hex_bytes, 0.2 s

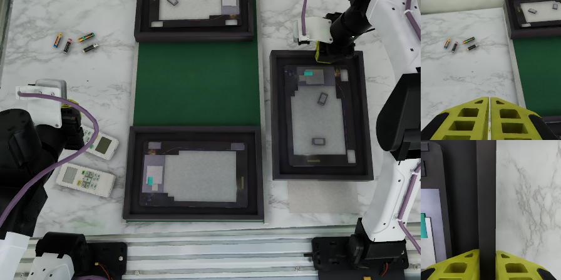R 236 766 454, -25 97 7, 1 -7 100, 11. L -287 643 277, 5 50 86, 100 4 -8, 0. Camera 856, -2 95 30, 100 3 0

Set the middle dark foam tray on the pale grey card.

7FE7F980D8008127FCFFF800800800800800800FFF
